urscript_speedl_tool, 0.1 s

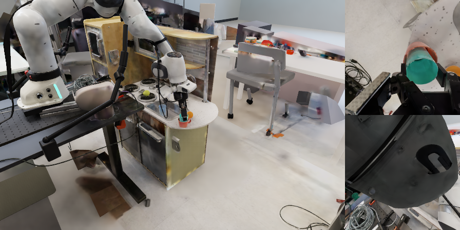R 61 611 980, 14 99 1, -9 0 100, 49. Camera 673, 0 52 85, 100 0 0

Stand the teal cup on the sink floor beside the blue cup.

speedl(in_tool([0.001, -0.004, 0.000, 0.00, 0.00, 0.00]), a=5)
rq_move(230)
